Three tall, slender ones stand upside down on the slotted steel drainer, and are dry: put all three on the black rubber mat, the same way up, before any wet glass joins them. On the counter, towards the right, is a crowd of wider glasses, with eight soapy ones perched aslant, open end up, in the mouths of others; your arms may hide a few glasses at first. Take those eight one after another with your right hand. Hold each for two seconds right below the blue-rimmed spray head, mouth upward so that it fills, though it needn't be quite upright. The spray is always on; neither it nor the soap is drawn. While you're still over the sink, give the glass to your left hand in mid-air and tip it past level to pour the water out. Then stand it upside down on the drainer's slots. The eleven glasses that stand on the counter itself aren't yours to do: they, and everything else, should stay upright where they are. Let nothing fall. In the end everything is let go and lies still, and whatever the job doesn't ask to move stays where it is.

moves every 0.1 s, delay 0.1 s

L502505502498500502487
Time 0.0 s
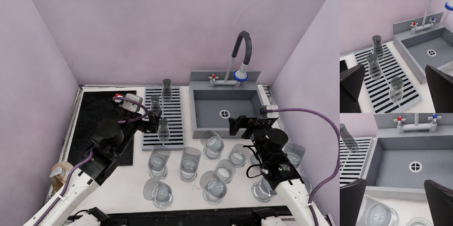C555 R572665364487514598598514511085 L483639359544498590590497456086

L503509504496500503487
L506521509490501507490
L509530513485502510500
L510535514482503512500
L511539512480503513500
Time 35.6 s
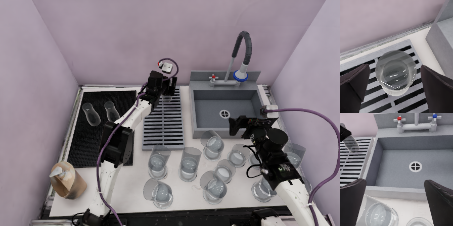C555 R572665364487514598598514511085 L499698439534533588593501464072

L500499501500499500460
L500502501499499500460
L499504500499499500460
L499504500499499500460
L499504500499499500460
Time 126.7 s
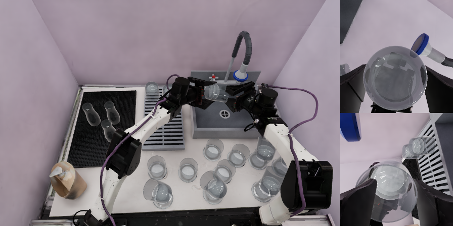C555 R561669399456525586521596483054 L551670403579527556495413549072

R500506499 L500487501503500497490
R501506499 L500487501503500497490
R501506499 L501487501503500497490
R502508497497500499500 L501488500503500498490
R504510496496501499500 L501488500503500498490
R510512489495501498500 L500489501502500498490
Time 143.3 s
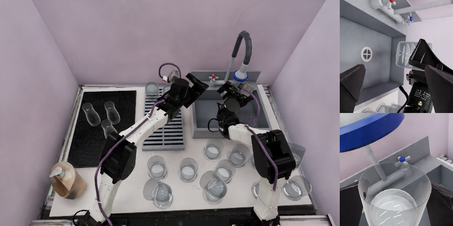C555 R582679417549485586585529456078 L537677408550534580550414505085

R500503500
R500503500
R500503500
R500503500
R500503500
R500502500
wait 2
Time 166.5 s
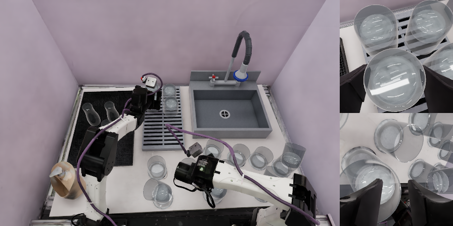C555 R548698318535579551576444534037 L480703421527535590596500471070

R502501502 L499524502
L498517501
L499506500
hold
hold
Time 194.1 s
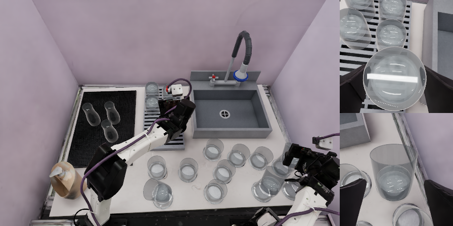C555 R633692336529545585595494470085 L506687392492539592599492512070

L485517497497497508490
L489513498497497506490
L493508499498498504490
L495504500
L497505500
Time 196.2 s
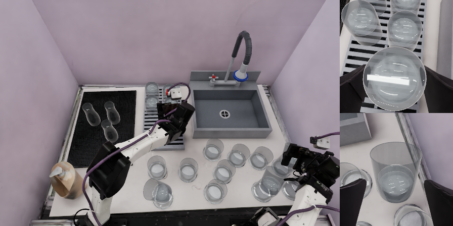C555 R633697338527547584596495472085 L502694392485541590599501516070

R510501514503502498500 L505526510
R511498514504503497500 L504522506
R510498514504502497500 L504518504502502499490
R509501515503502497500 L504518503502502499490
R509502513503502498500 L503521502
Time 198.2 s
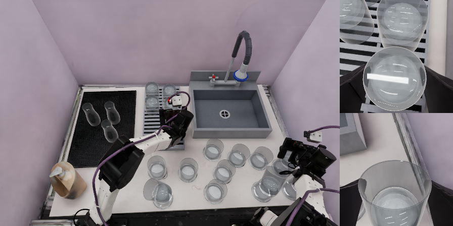C555 R637704348528546584596494471085 L504710397485539591599501516070

hold
hold
hold
hold
R500499501500500500460 L500501499500500500516
R500499501500500500460 L500501499500500500516
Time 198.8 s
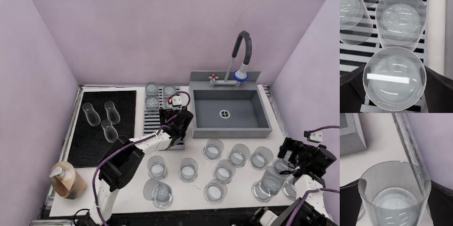C555 R637704348528546584596495471080 L504710397486538591599500515070

R500499500500500500460 L500501499500500500515
R501499500500500500460 L499503498
R501499500500500499460 L498505497
L498505496
L498505497
L498504497
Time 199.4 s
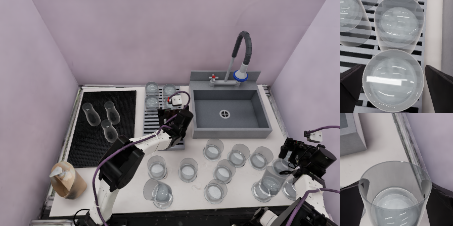C555 R637704348528546584596495471077 L505709398486537592599499515085

L498503497
R501494501501500498490 L499495498499500500500
R502488502502500497490 L501487498500500499500
R502472501506500494490 L502466495502500498500
R502456501509500491490 L504445492503500497500
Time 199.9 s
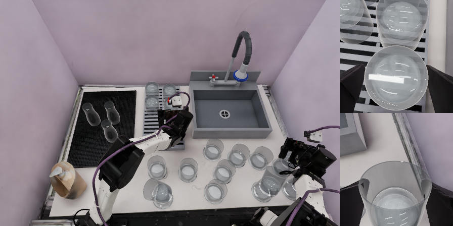C555 R637704348528546584596495471077 L504711397485539591599501515085

R500439499511500489490 L507425489504500495500
R501444501510500490490 L508428493505500493500
R501439501510500490490 L509426490505500493500
R501444505507501493490 L519442499502501490500
R500443508505502494490 L530450508500502486500
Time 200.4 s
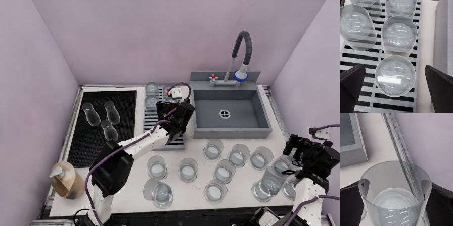C555 R637690348532536588595489470077 L504693395487538592599498515085

R501446520507504492490 L537457519500502483500
R500454531508506491490 L540474524499503482500
R501465536509507492490 L539494525497503485500
R506473528508508494490 L529508516495503490500
R506469529511509493490 L526505515495503489500
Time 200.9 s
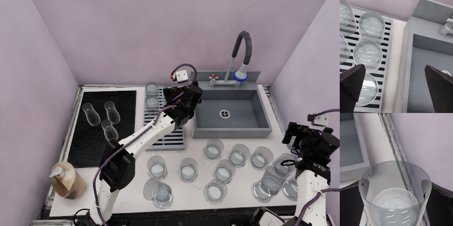C555 R633680356533534588594486471077 L517677403496536593597478513085

R503461534515509491490 L524496515496503486500
R496456545518508490490 L528486521498504482500
R499458536517506491490 L521490516499503485500
R497459533517507493490 L517499512497503486500
R494457531518508494490 L517504509496503486500
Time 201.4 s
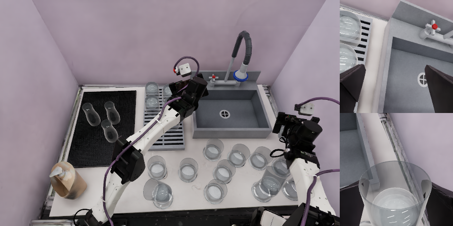C555 R629681368536531588593483468077 L526675409504538592593464511085

R487457538520508494490 L520500511497504482500
R488460532518506495490 L516499509498503485500
R487462529519506496490 L514500507497503485500
R486460527519508497490 L514498507498503483500
R479458532521508498490 L516497507498504481500
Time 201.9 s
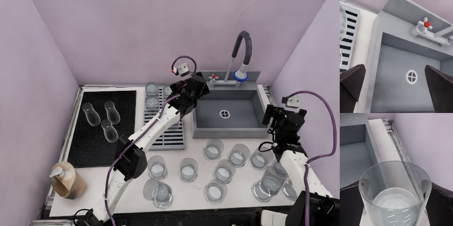C555 R622680379540524589592482464077 L530677412511541590587452511085

R482460527519506499490 L513497506499503484500
R481462523520506500490 L513498507499503483500
R481463520520508501490 L514498507498503482500
R473463524521508501490 L515497507498504480500
R476465520519506501490 L513494507500503483500
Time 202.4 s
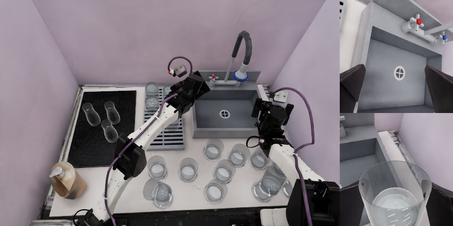C555 R612679388542517589590484460077 L532678413520543588578439512085

R476467517518505502490 L513495507499504483500
R477468514518505503490 L513493506499504482500
R470470516518505504490 L514490506499504479500
R474471514517504504490 L512492505500504483500
R473473515517503506490 L512489504499504482500
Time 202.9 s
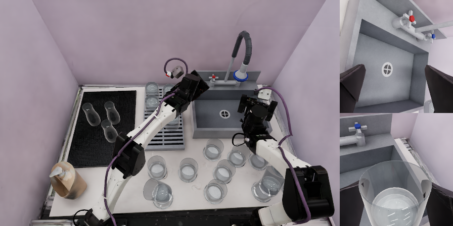C555 R598680394542511590591487460077 L535680414529544585568428515085

R475473517518504507490 L512483504499504480500
R472473519519504508490 L513480503499504478500
R472475528522504511490 L512483503498505476500
R476478534524505514490 L511482502497506475500
R487474532524506514490 L510478501498505477500
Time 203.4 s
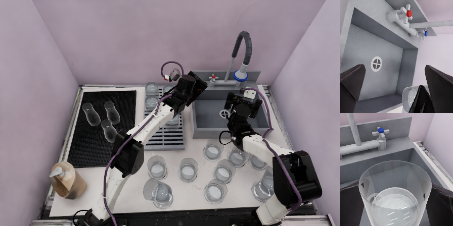C555 R586683402541506591591495459077 L537683415538544581554418519085

R492475531525506515490 L510470501499506476500
R493474526525506515490 L510466499500506476500
R492473526525505515490 L510467498500506477500
R493472517521503511490 L507467498501505482500
R494473513519502510490 L507461497500505479500
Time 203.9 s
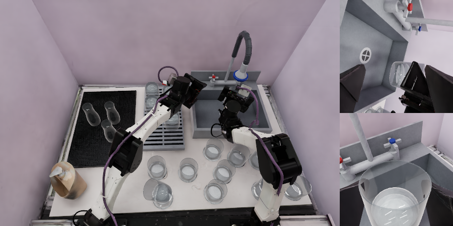C555 R583686414546497589588512455077 L538686415549543576538411526085

R495473510518502509490 L506459496499506475500
R496471509517502508490 L505462496500506479500
R496474506514502507490 L503461495498507477500
R497474501512501505490 L502454494498507475500
R497472501511501505490 L502454490496509472500
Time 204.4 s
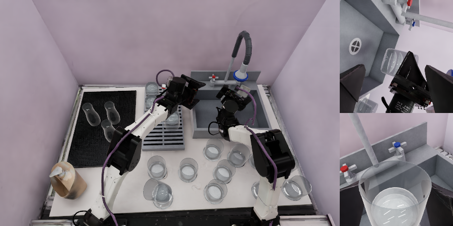C555 R582687417547493588587520455077 L539686415558541571523409534085

R497472501511501504490 L500455488494510471500
R497473501511501504490 L501453490498508476500
R497476500509500504490 L501450489499508477500
R498483500507500503490 L501449488500509478500
R499491499503500501490 L501450487500509480500
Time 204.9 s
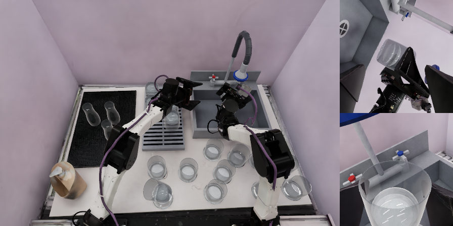C555 R581682417549488586586526455077 L538686414570536562504411546085

R500495499 L499452489501508482500
R500496499 L498455490502507485500
R500498499 L499457491504505488500
R500498499 L501458492505504490500
R500498499 L501459493507503492500
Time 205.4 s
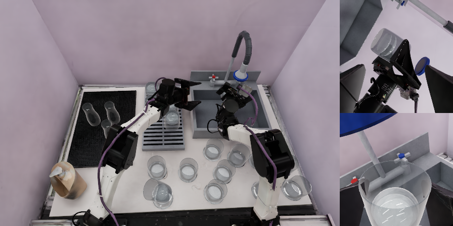C555 R581681417549487586585528456077 L537684412576531557495415553085

R500498500 L501459493507503493500
R500498500 L501461493508503494500
L501464494507503495500
R500498500 L500474496506502496500
L500489499503501498500
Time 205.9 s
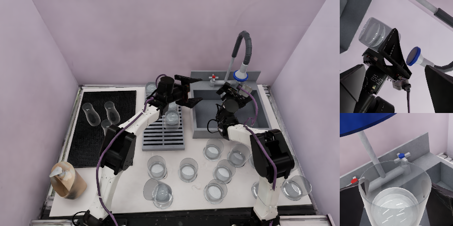C555 R581681417549487586585528456077 L537675410579524556491413549085

L500502502
L500509503
L500510503
L500510503
L500510503
L500510503
L500509502
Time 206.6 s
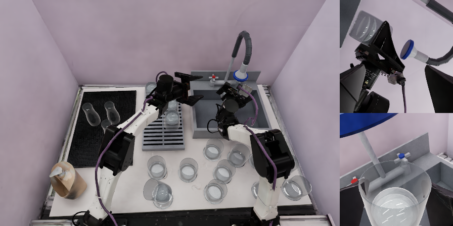C555 R581680417549487586585528456077 L537671410580520556490412546085

L500509502
L501509502
L501509502
L501508502
L501506501
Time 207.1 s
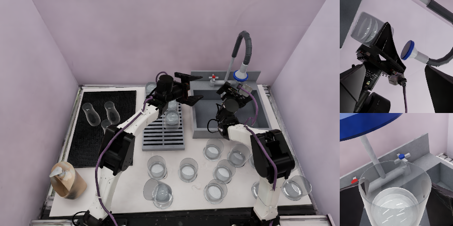C555 R581680417549487586585528456077 L537672410580521556490412547085

L500502501
hold
L500497500
L500497500
L500497500
L500497500
L500497500
L500498500
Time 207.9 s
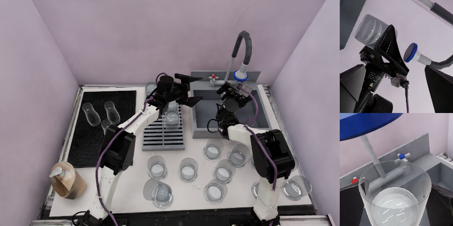C555 R581680417549487586585528456077 L537674410580522556491413548085

L500498500
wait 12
R496498497501500503490
R493496495502500505490
R484490488505500511490
R476485481507501516490
R471481473510502521490
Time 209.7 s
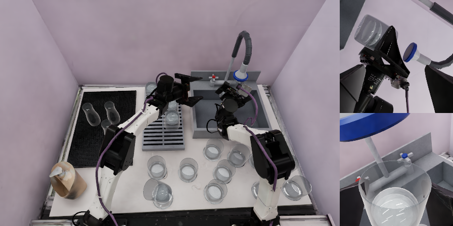C555 R578678416548487586585531457077 L537674410580522556491413548085

R471482468510503524490
R484494475506504519490
R489502475504505519490
R492509476503506518490
R491513477501505516490
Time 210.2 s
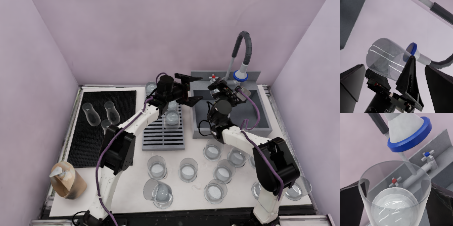C555 R567666408551485585575555465077 L537674410580522556491413548085

R489509477503504518490
R489506478506504520490
R495506483508505523490
R499508488509505524490
R502511493509505524490
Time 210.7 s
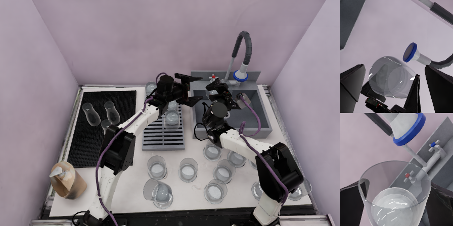C555 R561662402555488582560574470077 L537674410580522556491413548085

R503510497509505524490
R503506497510505523490
R501501498511505523490
R501498498510505519490
R501498498509504516490
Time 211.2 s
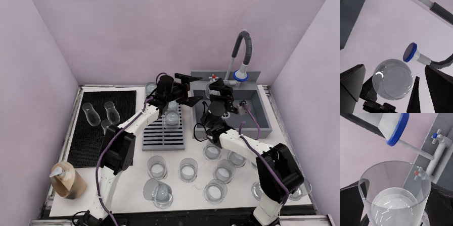C555 R561662401561493579539590478077 L537674410580522556491413548085

R501502498505503510490
R502505498502503506490
R501505498501502504490
R501505498500502503490
R501505498500502503490
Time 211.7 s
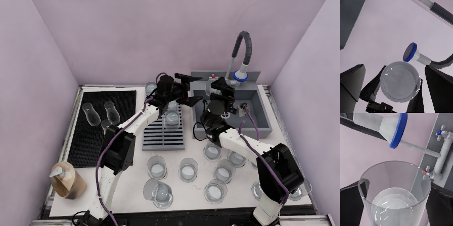C555 R561661401563494578530594483077 L537674410580522556491413548085

R501505499
R500503499
R500502500
hold
hold
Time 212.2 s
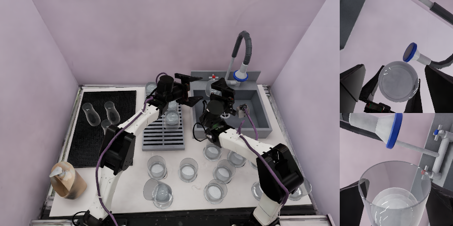C555 R562662400564496576527595483077 L537674410580522556491413548085

hold
L505498497
L509496495501500499500
L518492491502499497500
L525489488502499496500
L527488487502499496500
L528489486501500497500
L522490490
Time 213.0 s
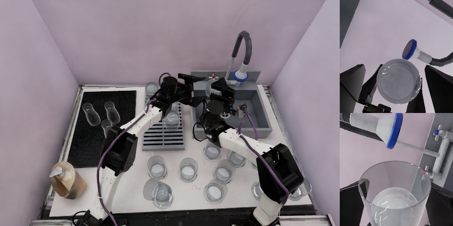C555 R562662400564496576527595483077 L542671408580519556489411545085

L516492494
L513498496497498500500
L511502498496498500500
L510504498496498501500
L511509498494499503500
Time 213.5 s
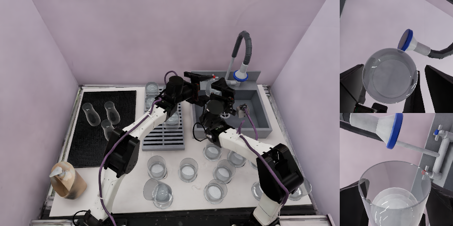C555 R562661400564495576527595483077 L547665406581515557488410542085

R500503500 L513510496493499505500
R500503500 L513511496493500505500
R500503500 L510511496494500504500
R500503500 L508511496495500502500
R500503500 L506512497496500502500
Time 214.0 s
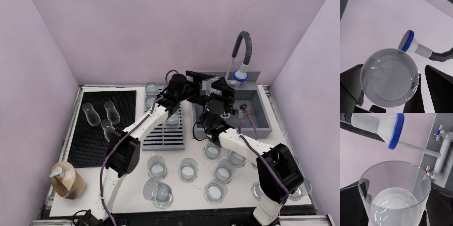C555 R562661400564495576526595484077 L549665405580519557490411544085

R500503500 L506512497496500501500
R500503500 L506512497496500501500
R500503500 L506511497496500501500
R500503500 L504511499497499501500
R500503500 L501509501497499501500
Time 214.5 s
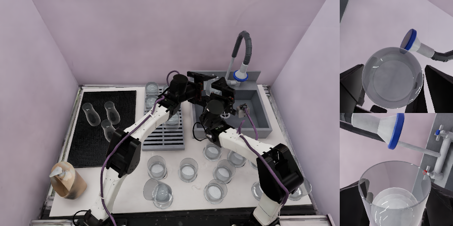C555 R562661400564495576526595484077 L551666404580520556491411545085

R500503500 L499506502
R500503500 L498503502
R500503500 L498501501
R500503500
R500503500
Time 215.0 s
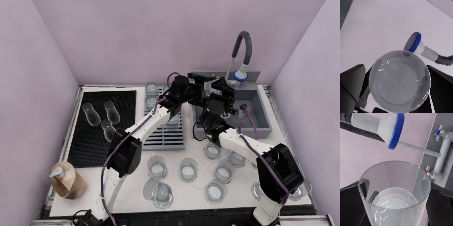C555 R562661400564495576526595484077 L551668404580522556491412548085

R500503500
R500502500
hold
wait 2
L500500499500500500460
L500500499500500500460
